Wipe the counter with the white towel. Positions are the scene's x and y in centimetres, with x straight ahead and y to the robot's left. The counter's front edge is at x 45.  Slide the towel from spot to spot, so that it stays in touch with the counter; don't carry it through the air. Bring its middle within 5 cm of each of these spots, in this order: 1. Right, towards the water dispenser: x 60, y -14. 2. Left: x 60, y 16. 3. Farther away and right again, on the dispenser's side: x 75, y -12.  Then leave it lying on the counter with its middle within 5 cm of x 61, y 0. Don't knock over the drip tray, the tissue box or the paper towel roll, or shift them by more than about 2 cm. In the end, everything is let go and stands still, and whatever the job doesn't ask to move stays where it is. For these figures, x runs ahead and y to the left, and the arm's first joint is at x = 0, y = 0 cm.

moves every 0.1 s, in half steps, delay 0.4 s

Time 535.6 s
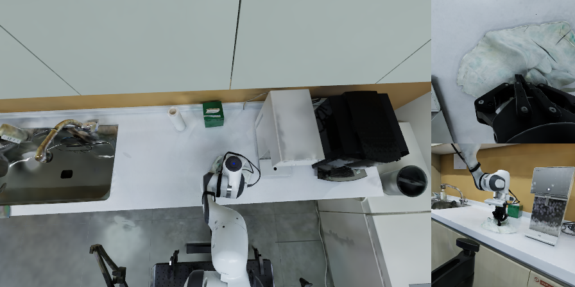C572 R519782293501600502400501496000e506653192

R537512464496496504500
R535514464497496503500
R530512465496496504500
R523512466496496504500
R520512466496496504500
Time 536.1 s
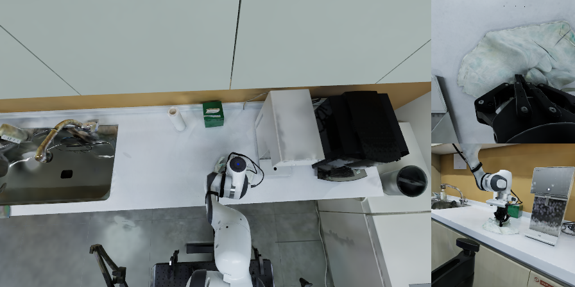C572 R523782292501600502400501496000e507653192

R517512466496496504500
R516512467496496504500
R516512467496496504500
R516512467496496504500
R516512467496496504500
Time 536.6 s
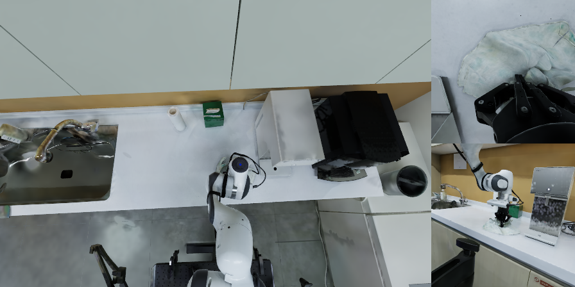C572 R525782292501600502400501496000e508653192

R514512468496496504500
R514512468496496504500
R514512468496496504500
R514512468496496504500
R514512468496496504500
R514512468496496504500
R499514466496496504500
R485514465496496504500
R458514462496496504500
R433514461496496504500
R405514457496496504500
R385516456496498504500
R392516455494498503500
R392516455494498503500
R393516456494500503500
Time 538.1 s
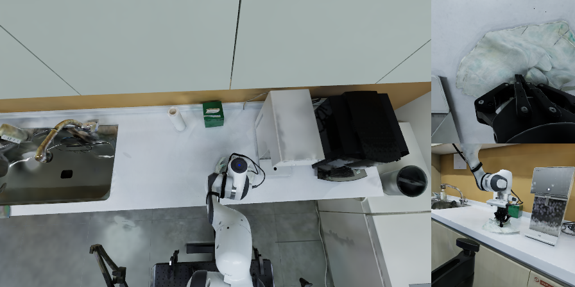C572 R523782291501600503400501495000e507652192

R395514455
R392514455
R389514454
R393516456
R395516458
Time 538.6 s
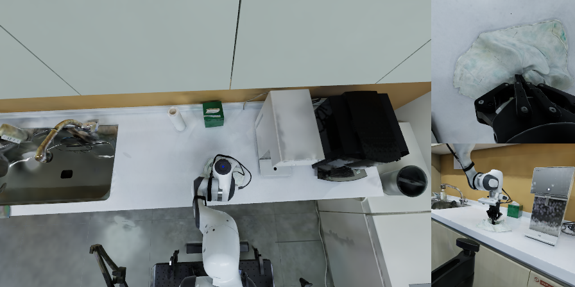C572 R507782290500600503400501495000e502650190

R395516458
R397516458
R396516459
R394516460
R399516462
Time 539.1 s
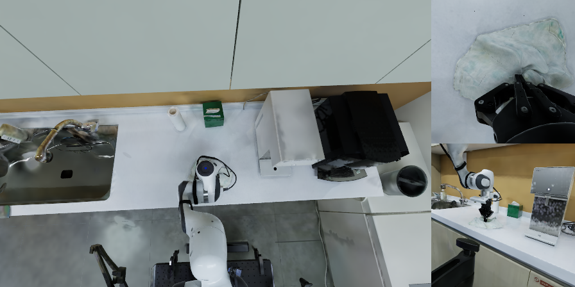C572 R487782288500600503400500495000e496649190

R398516465
R400516469
R404516474
R403516482
R402516486
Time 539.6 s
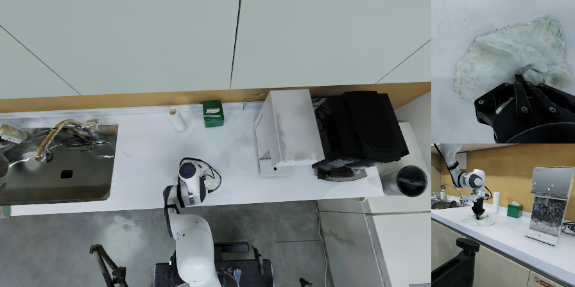C572 R469782286499600503400500495000e490649189

R410516490
R417516497
R423516504493498498500
R455518513493498498500
R485522522493500498500
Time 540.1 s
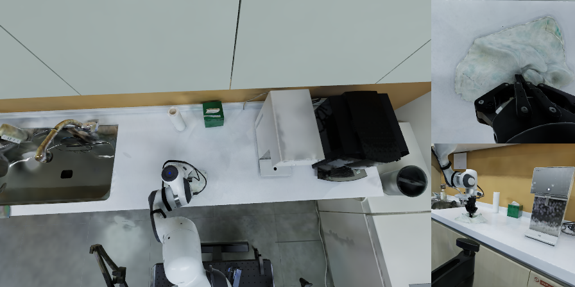C572 R451782284499600503400499495000e484650189

R521524532
R546524542
R571524552
R593524556
R590524546496496498500
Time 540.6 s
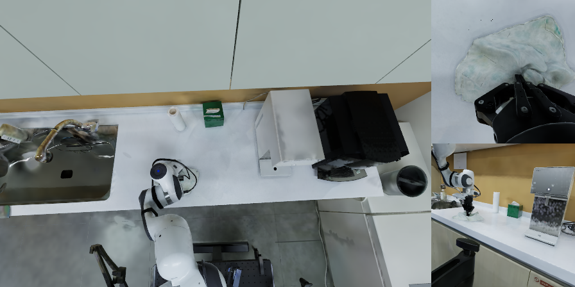C572 R441782286499600502400499494000e481654192

R597524542495494497500
R599524538493494498500
R600524536493494498500
R606524537493494498500
R609526537493494498500
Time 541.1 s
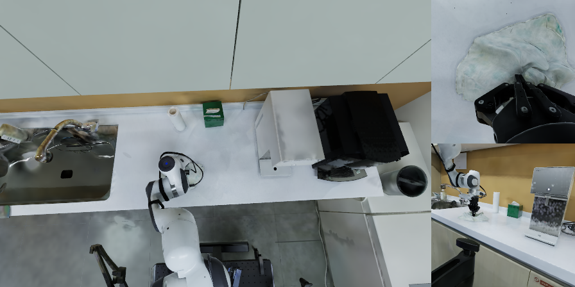C572 R450782295499600504400499497000e484656195

R606526534492494500500
R606526534492494500500
R607526535492494500500
R603526534493496501500
R604526532493496501500
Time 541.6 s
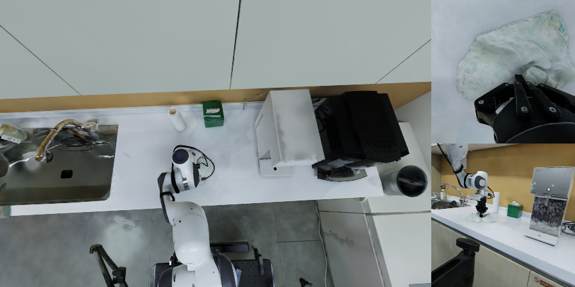C572 R464782303500600504400500497000e488659199

R606526534491496502500
R602526532491494502500
R603526534491494502500
R604526535494494503500
R599526535494496503500
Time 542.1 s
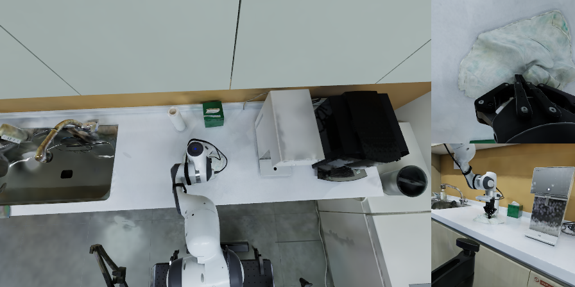C572 R479782310501600504400501497000e493662202

R602526535494496503500
R603526537493496504500
R599526535493494504500
R596524535496494504500
R589524533496494504500
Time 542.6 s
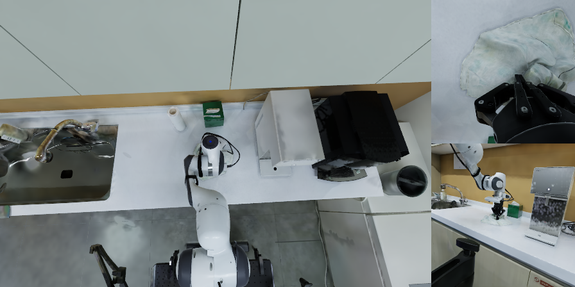C572 R496782318501600503400501496000e499668206

R579522528496496504500
R570522524496496504500
R556522517496496504500
R549520513496494504500
R543520509496494504500
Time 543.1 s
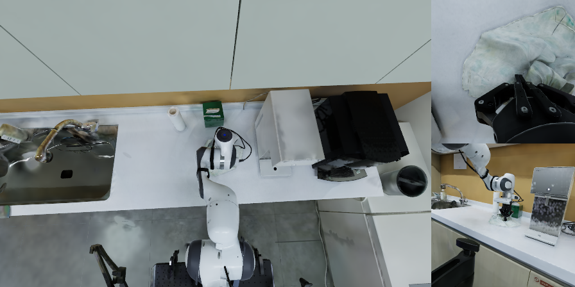C572 R511782325501600503400501496000e504676210

R542520508497494503500
R541520506497494503500
R539518505497496503500
R539518505497496503500
R539518505497496505500
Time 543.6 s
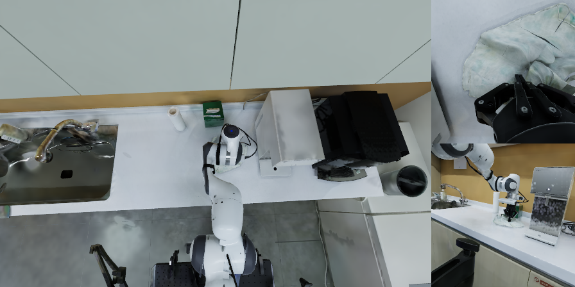C572 R518782328501600502400501496000e506681212

R535518500497494505500
R530518497497494505500
R526518496497494503500
R522518494497494503500
R520518493497496503500
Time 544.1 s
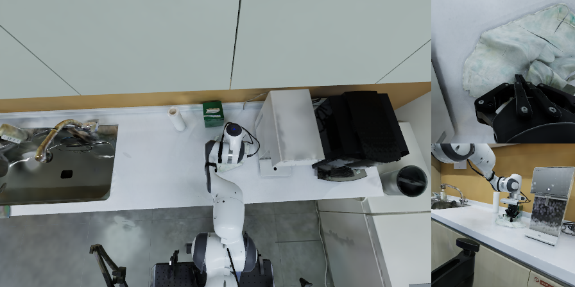C572 R521782330501600502400501497000e507684213

R520518493497496503500
R520518493497496503500
R520518493497496503500
R520518493497496503500
R520518493497496503500
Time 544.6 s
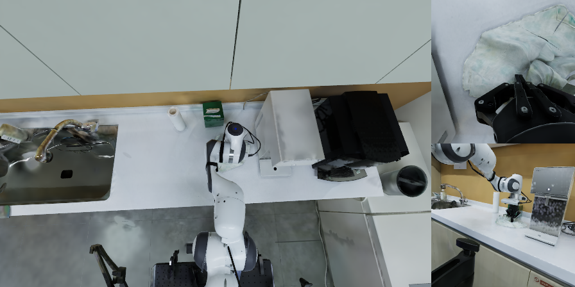C572 R522782330501600502400501496000e508686214

R520518493497496503500
R520518493497496503500
R520518493497496503500
R520518493497496503500
R520518493497496503500
R520518493497496503500
R520518493497496503500
R520518493497496503500
R520518493497496503500
R520518493497496503500
R520518493497496503500
R520518493497496503500
R520518493497496503500
R520518493497496503500
R510516481497496503500
R500512470497496503500
R483512451497496503500
R467510433496496504500
R448510409496496504500
R431512390491496505500
R432512389490498504500
R427512380488500505500
R426512376490500504500
R427512374490500504500
